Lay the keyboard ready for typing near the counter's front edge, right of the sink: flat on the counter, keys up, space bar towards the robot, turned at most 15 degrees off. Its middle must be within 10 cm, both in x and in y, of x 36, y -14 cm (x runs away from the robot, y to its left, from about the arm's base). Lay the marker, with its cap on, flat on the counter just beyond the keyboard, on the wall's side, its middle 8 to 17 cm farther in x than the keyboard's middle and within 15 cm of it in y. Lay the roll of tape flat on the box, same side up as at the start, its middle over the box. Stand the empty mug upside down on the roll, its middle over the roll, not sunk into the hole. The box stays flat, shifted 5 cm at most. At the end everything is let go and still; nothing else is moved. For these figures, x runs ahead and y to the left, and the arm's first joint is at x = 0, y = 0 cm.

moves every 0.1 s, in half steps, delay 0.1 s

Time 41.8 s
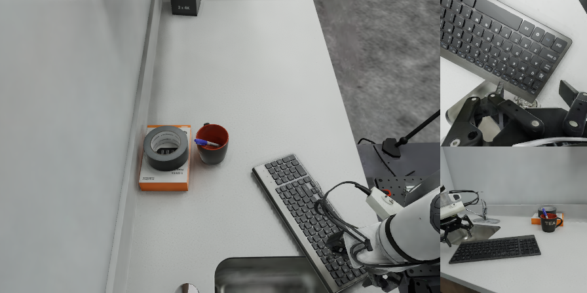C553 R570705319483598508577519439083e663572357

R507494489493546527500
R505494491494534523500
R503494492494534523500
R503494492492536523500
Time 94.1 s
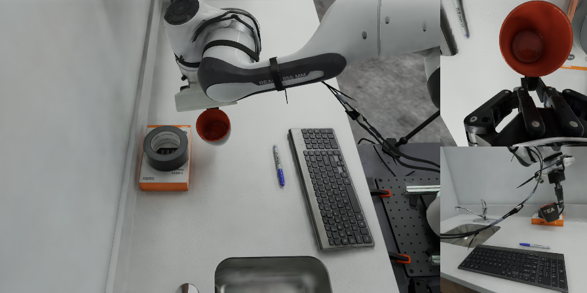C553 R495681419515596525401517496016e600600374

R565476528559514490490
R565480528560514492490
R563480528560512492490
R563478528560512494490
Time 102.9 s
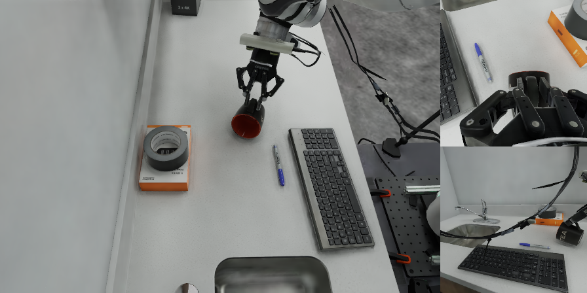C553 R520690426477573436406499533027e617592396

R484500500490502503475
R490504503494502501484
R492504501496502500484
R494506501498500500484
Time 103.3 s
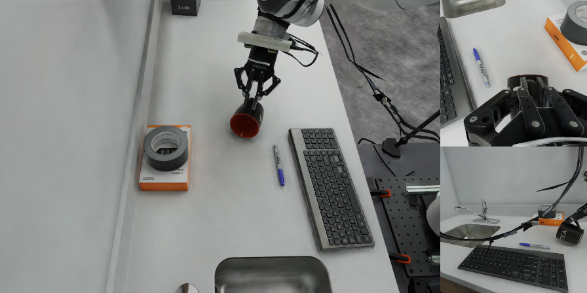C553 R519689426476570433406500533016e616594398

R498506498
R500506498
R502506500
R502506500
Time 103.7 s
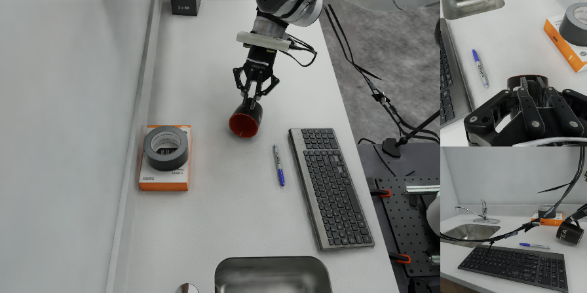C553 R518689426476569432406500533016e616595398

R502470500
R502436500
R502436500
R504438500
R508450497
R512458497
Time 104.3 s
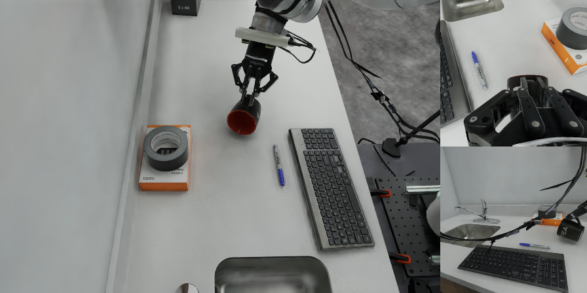C553 R517686426475569432406499533016e616594398

R514466497
R512478499
R512492499
R510504499
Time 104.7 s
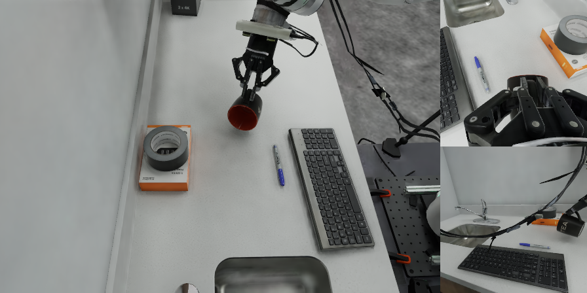C553 R517681426475569432406499534016e618593397

R508510497
R506510497
R502508500
hold
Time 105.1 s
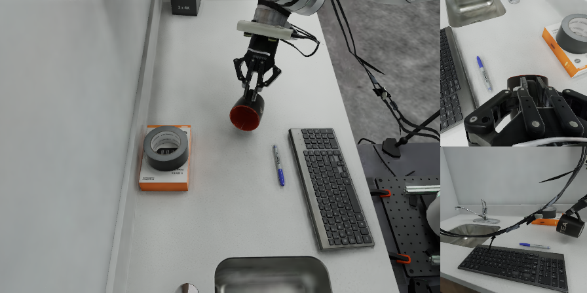C553 R518681425476569432406500533016e618592397

hold
R496500502
R496500502
R496500502
R496500502
R496500502
R496500500
R496500500
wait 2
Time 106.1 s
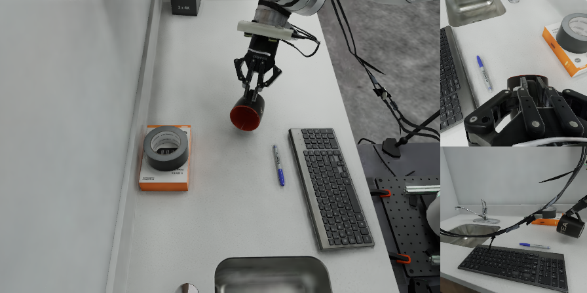C553 R518681426476570432406500533016e618592397

hold
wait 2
R500492484513496507490
R503484466526492516490
R507476447536488523490
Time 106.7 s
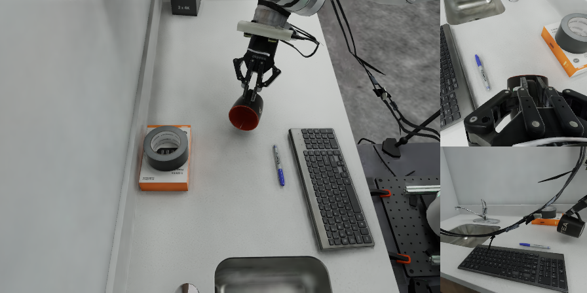C553 R517681426475571434406497533016e619591395

R516468432542484524490
R521466428543484526490
R523470429545482526490
R518478432544482524490
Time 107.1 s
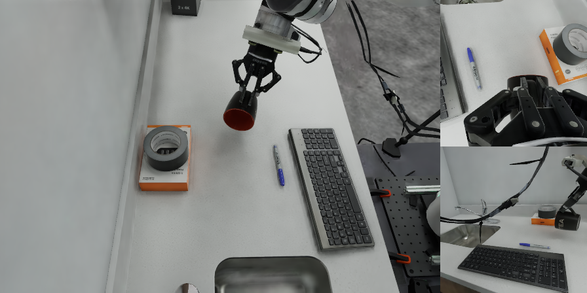C553 R515677418469580448405479523016e626583386

R512486437544482524490
R500490438546482522490
R492494442546482522490
R483498445548480519490
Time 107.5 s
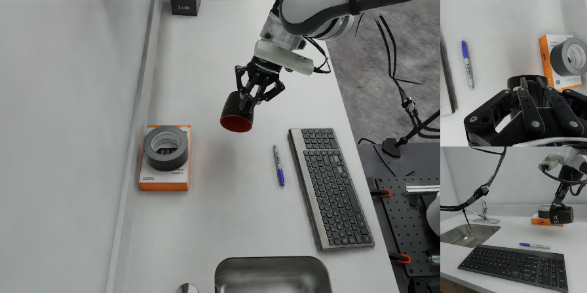C553 R515675409463586464407463509016e635577377

R475498448548480519490
R468500455548480518490
R462500459548480518490
R457500466548480516490
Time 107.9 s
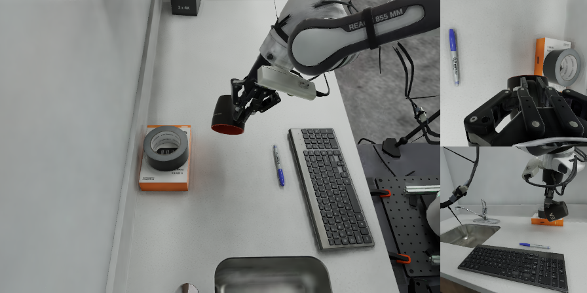C553 R510674401457588481412454490016e639575371

R451500471548480516490
R445498475548482514490
R438498478548484514490
R432502480548484514490
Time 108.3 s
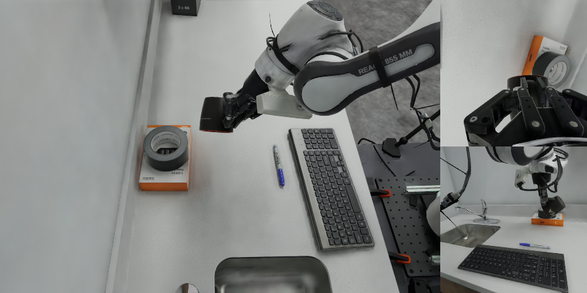C553 R504674397451587499418454468016e639575369

R426506483547484512490
R422510485547484510490
R419508490547486510490
R411504492547486510490
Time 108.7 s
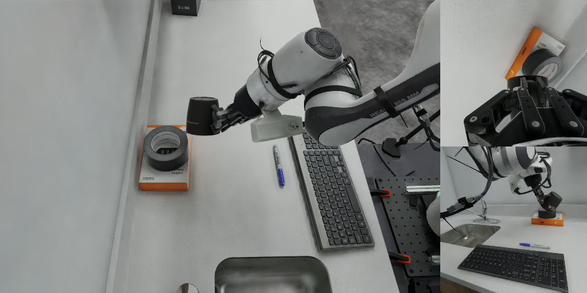C553 R497674393447583516424461448016e635576369

R405500495547486510490
R401500495547486508490
R403502497549488507490
R422504503537494505490
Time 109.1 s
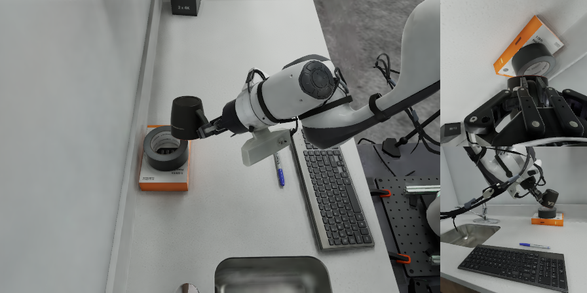C553 R488674390441575530431472433016e628579369

R428508505537496505490
R434508506536496503490
R440508508536496503490
R446512507532498503490
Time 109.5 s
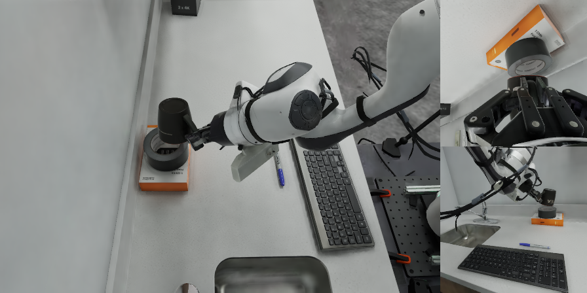C553 R481676388439569539435484426016e622582366

R455514508528498503490
R459514510524500504490
R463514510522500504490
R465512509522500504490
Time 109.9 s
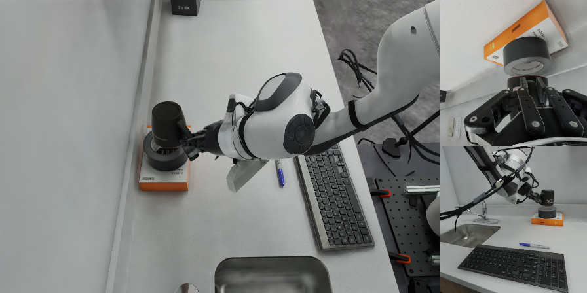C553 R478678387438564545437493423016e618584364

R467512509522500504490
R469508509518500504490
R471504511513502505490
R471498511509502505490
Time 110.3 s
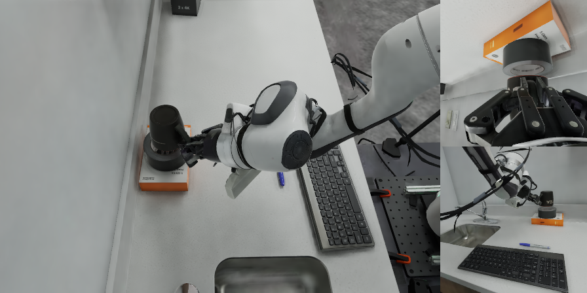C553 R477681387437560549438499422016e616585363

R473496513506502503490
R475494512506502503490
R475496512506502503490
R479498510506502503490
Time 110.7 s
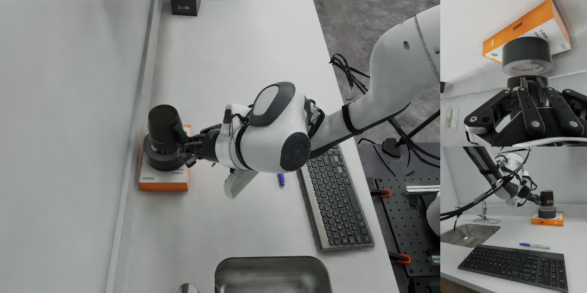C553 R476680387437559550438500422016e615586363

R484502506
R490502503
hold
hold
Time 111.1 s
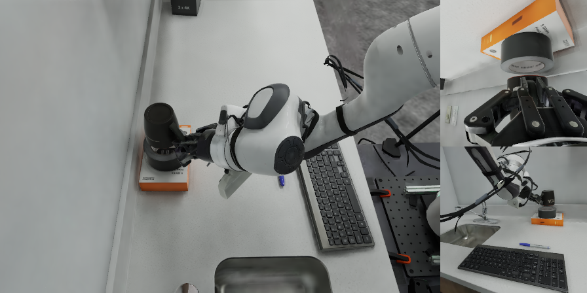C553 R474681388436557552437501422016e613587362

R504498500
R506498499
R506498499
R506498499
R506498499
R506498499
R506498499
R506498499
R506510499
R506518499
R506526499
R506528499
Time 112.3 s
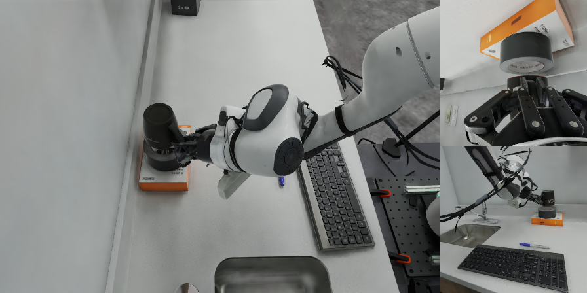C553 R474681388436557552437500422016e613587362

R504530500
R500530500
R498530500
R498530500
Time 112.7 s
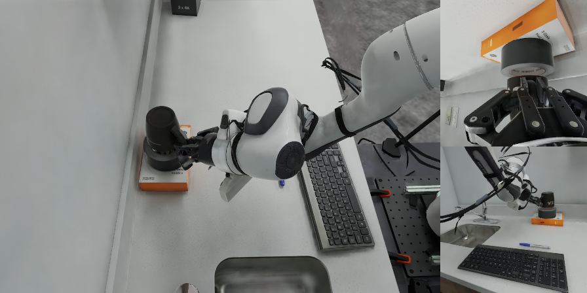C553 R474684388436557552437500422016e612588362

R498524500
R496518500
R496514500
R496510500
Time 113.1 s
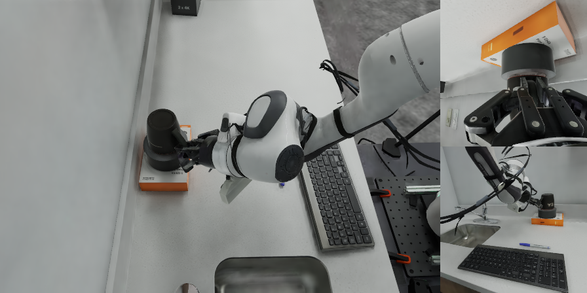C553 R475686388436557552437500422016e612588362

R496510500
R496510500
R496510500
R494508501
R494504501
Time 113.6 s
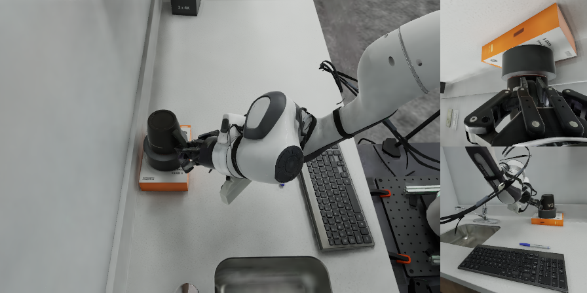C553 R475687388437557552437501422016e611588362

R494500499
R494498499
R494498499
R496500498
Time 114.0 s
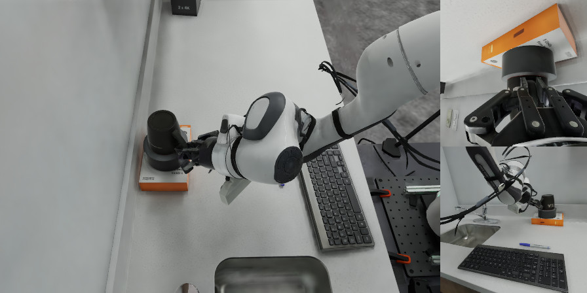C553 R475687388437557552437501422016e611589362

hold
hold
hold
R500500500498500500524
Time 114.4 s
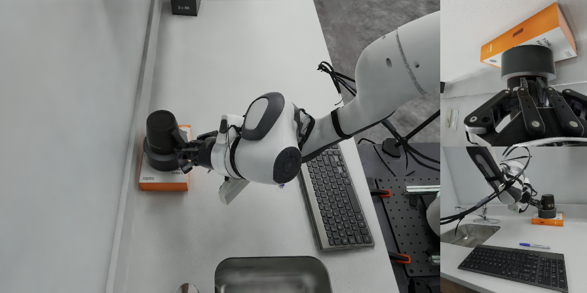C553 R474687388436557552437501422016e611589362

R500500500498500500524
R500500500498500500524
R504504500498500498516
R508510497498500498508
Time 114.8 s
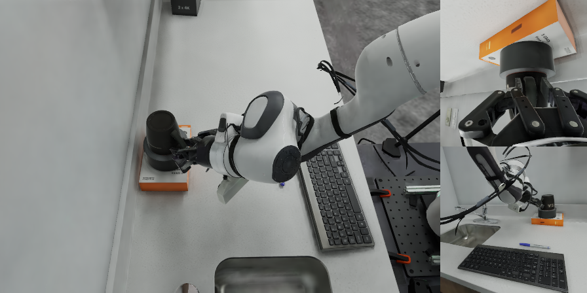C553 R473686389436556552437500422036e611589362

R508510499
R508510499
R508510499
R508510501
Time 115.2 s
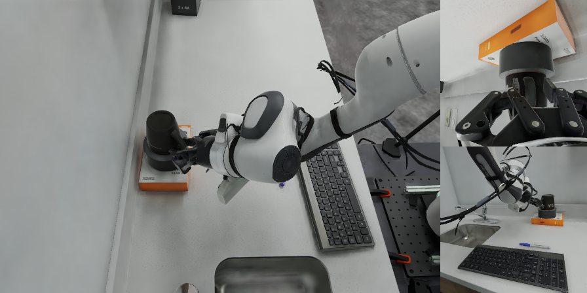C553 R473686388436556552437500422041e611589362

R506506501
R504502502
hold
R530472477
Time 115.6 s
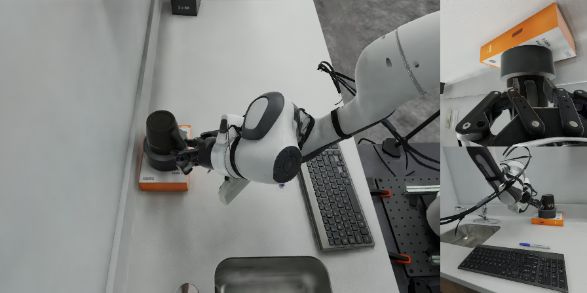C553 R474687388436557552437500422041e611588362

R558446454
R581414442500500500540
R599386438502502500540
R606366454504502498540
R610358469506502495532
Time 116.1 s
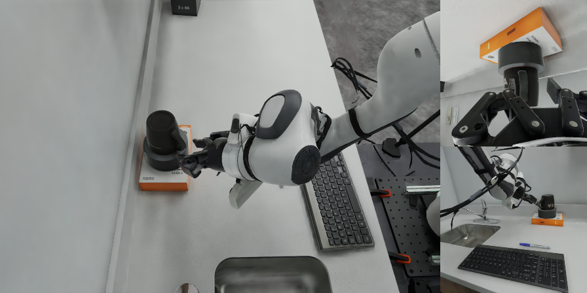C553 R480678380435557550438497421056e620583361

R589396485506502495523
R566438498505504493515
R546478502505504493507
R528500503505504493500
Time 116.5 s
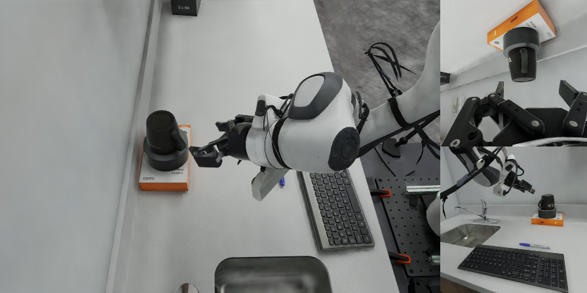C553 R490662377434556549438497421083e634576363

R518504500505502493500
R514500501505502493500
R510494499506502495500
R506492499
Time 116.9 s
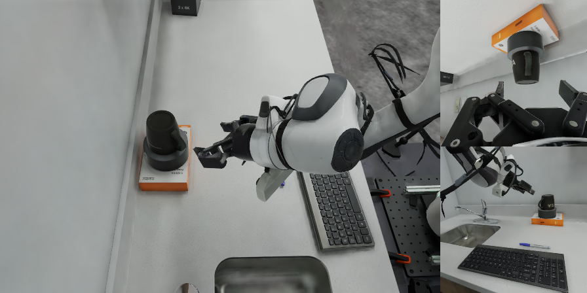C553 R492663378436557551438499422083e636576363

R504492500
R504494502
R502498502
hold
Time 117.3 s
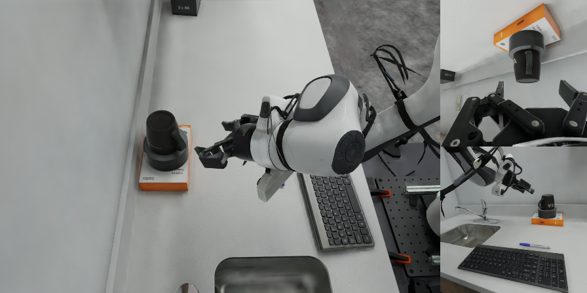C553 R493662377436557552437501422083e636576363

hold
hold
hold
hold
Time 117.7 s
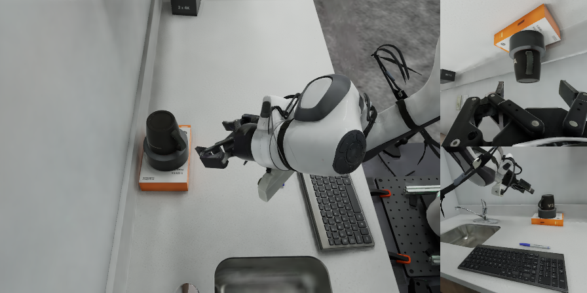C553 R493662378436557552437501422083e637575363

hold
hold
hold
hold
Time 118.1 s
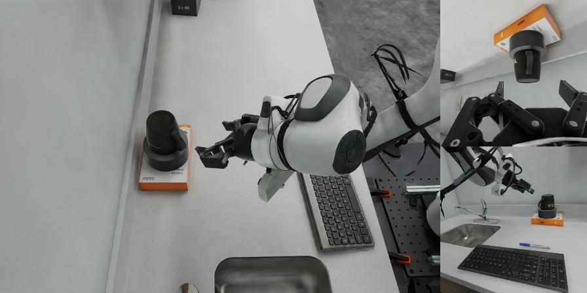C553 R493662378436557552437501422083e637575363

hold
hold
hold
hold
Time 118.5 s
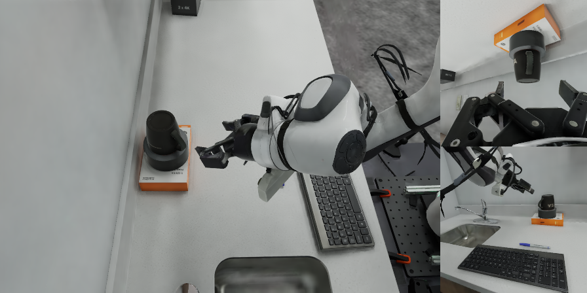C553 R493662378436557552437501422083e637575363

done
